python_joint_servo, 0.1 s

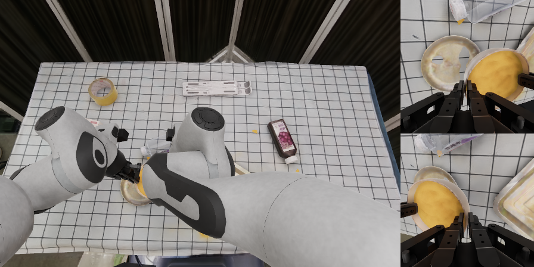R joints 10 12 29 -136 25 145 -35, 362 110 112, -20 28 -94, 11 -95 -30, 7. L joints 11 -5 -6 -156 -28 137 -22, 351 228 105, -15 -33 -93, 10 -94 31, 6. Camera 216 21 858, 37 2 -93, 9 -100 1
right.servo_j([0.181, 0.211, 0.508, -2.370, 0.440, 2.532, -0.617])
right.gripper.move(0.007)
left.servo_j([0.186, -0.088, -0.105, -2.718, -0.484, 2.385, -0.388])
left.gripper.move(0.006)

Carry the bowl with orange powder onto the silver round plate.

right.servo_j([0.248, 0.277, 0.513, -2.296, 0.396, 2.548, -0.497])
right.gripper.move(0.000)
left.servo_j([0.248, -0.107, -0.042, -2.712, -0.419, 2.342, -0.320])
left.gripper.move(0.000)
